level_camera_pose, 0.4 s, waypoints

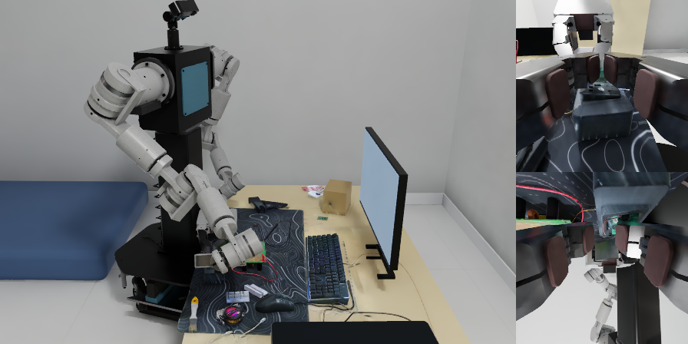R -132 894 1553, -7 48 87, -100 -3 -7, 40. L -166 882 1593, 0 6 -100, -100 5 0, 20. Camera 962, 0 34 94, 100 0 0
R467724638493548587400497493040 L459721648500506400400505500020

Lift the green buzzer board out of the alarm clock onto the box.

L459721647500506400400505500020
